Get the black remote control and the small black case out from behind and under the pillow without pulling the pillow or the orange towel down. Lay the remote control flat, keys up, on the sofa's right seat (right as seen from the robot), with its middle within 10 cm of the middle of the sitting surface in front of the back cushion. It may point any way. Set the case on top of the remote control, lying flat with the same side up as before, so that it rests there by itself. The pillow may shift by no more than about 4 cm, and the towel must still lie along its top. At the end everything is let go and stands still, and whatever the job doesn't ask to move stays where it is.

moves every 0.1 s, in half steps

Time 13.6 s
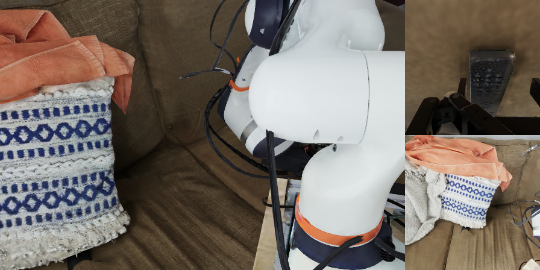C536 R565756572520587545409499541078e545618488

R365450465486456500500e463406509
R346464457484448499500e449416504
R337476449481444499500
R343482433481446499500
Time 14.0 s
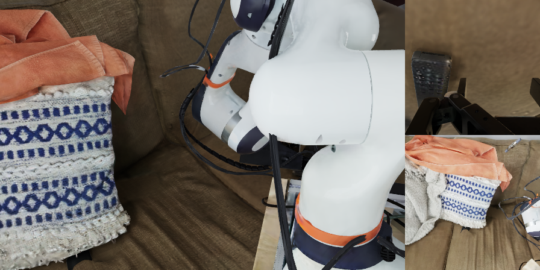C536 R540752570508589544402500518078e538609488

R352482423481448499500
R366480408481450499500
R372478397481450499500
R380476381482450498500
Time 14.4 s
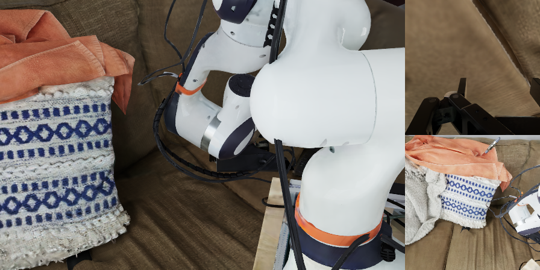C536 R522753562500592539400501499078e531605488

R388472369482452498500
R396470361483454496500
R402466355486456496500
R404464356489458495500
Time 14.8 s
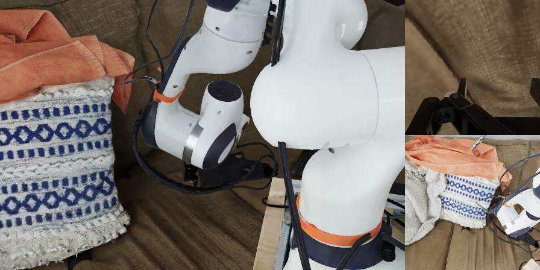C536 R504753543493595529403500477078e525599486

R403462358492460494500
R399464363492466494500e429440469
R398466369492470494500e413444461
R393470376492478494500
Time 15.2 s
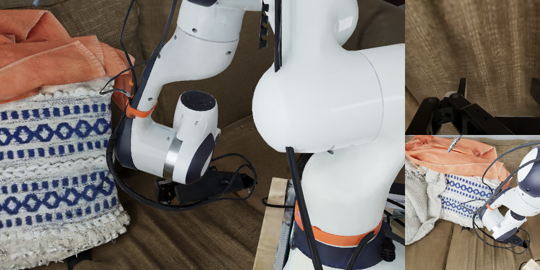C536 R490752527490597523407499464078e517595483

R391472379490484493500
R389478385487492494500
R388480391487498494500
R384484400487504494506
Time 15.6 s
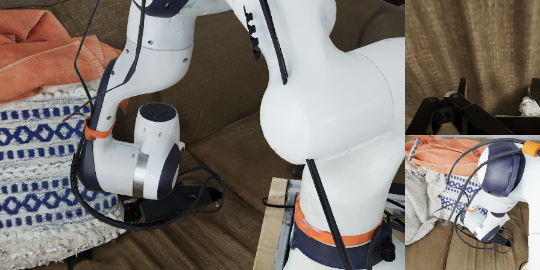C536 R470752508492598516409499459079e497592471

R378488409487510494506
R374494415487514494506
R371498419487516494500
R383500427490516493500
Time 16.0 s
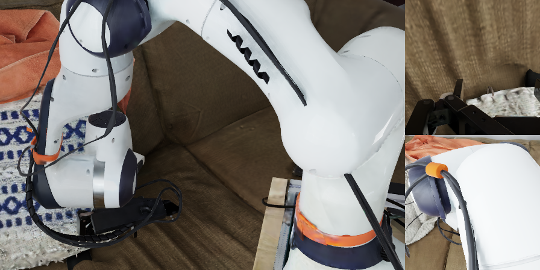C536 R453752497495599510407499464085e478591452

R400506433490516493500
R430512450493514493500
R456518466494512494500
R484518484496508495500
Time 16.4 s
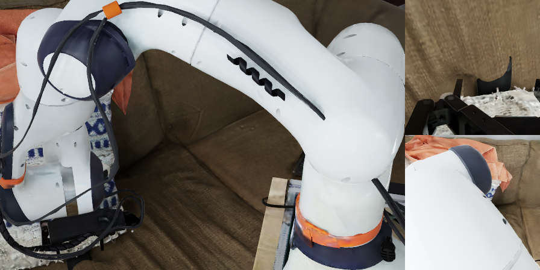C536 R436751487497600506405499470085e470593434

R502516497498504496500
R513512502
R518510502
R516508498
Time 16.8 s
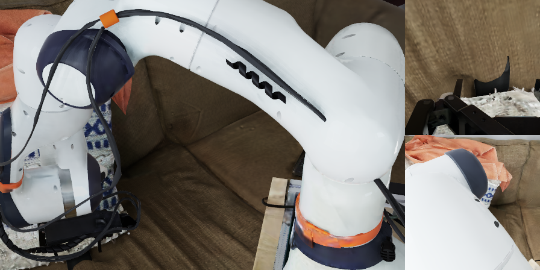C536 R435753487497600506404499471085e469595433

R513506494
R512506496
R509504497
R506500499
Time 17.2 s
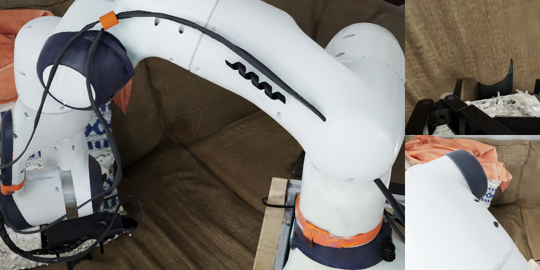C536 R436754486498600506404500471085e469595433

R506498499
R503498499
R502498497
R501498496
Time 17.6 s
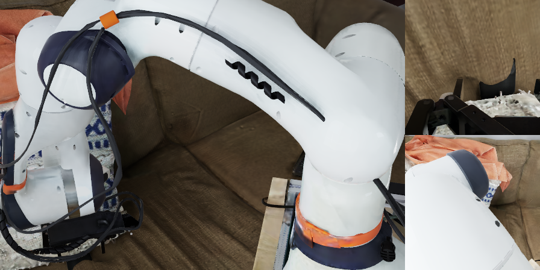C536 R437754487499600506404500471085e469596433

R499498494
R499496494
R499496497
R500496500
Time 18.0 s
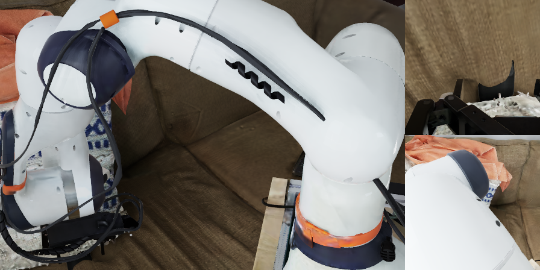C536 R436754486499600505404500471085e469595434

R500496500
R500496500
R500496500
R500496500
R502496501
R503496499
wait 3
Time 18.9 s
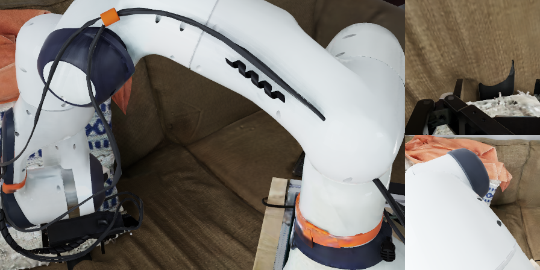C536 R437753486499600505404500471085e469595434

hold
hold
R494512508498490499500
R491524513498480499500
R487534516496476499493
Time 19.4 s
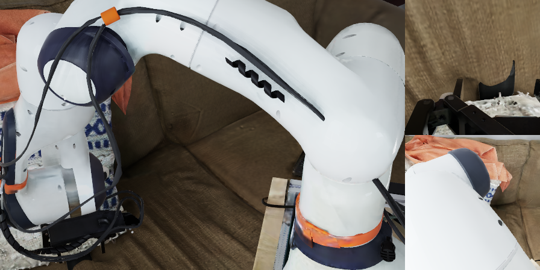C536 R437753486499600505405501467084e469595434

R484544516496476499493
R486550514497482501495
R487554513497486501500
R487546508499490502500
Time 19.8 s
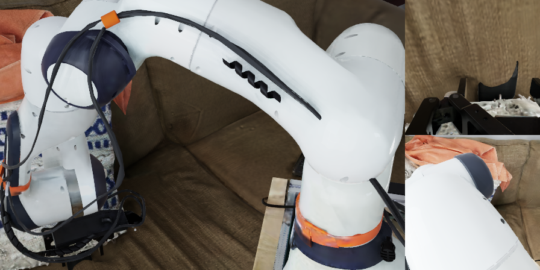C536 R436757488499600504408501461078e470598436

R488544507499492502500
R488540507499494502500
R487538508
R489540509
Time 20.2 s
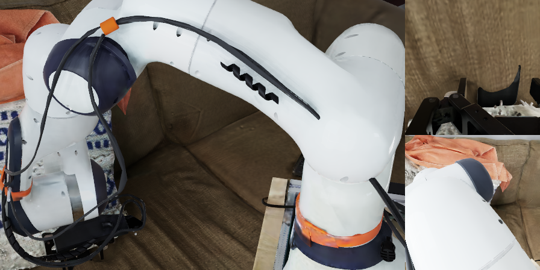C536 R436759487499600503408501461078e470600437

R489542509
R490542508
R490536508
R490530508
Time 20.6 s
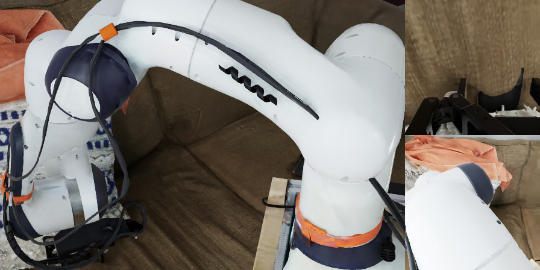C536 R436762488499600503408501461078e470603437

R490526508
R490522508
R491520506
R491518506
R491518506
R491518506
R491504506
R491488506
R493488507
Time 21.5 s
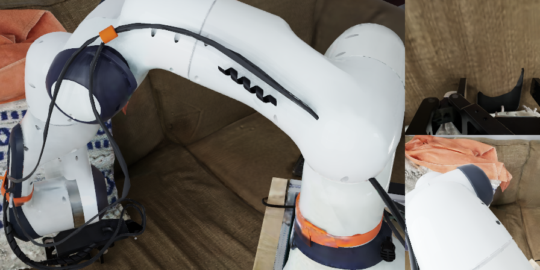C536 R436763488499600503408500460078e470604437

R494488506
R494490506500496500487
R498490503500498500487
R499492502500498500480
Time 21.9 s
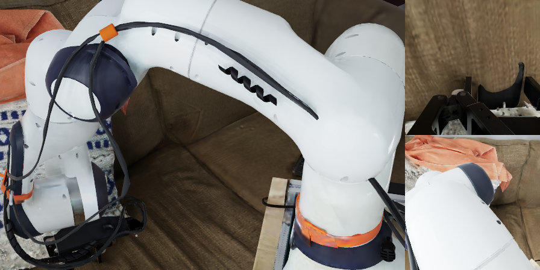C536 R436762489499600503408501460065e470603437

R491496499500498500489
R492498497500498500460
R492500494500498500460
R496502495500498500460
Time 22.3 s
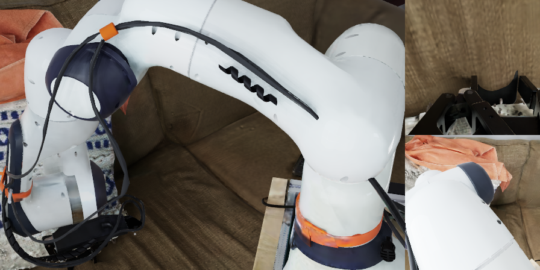C536 R435761489499600503409500459053e470603437

R498502496500498500460
R499502497500498500460
R501502498500500500460
R503496492
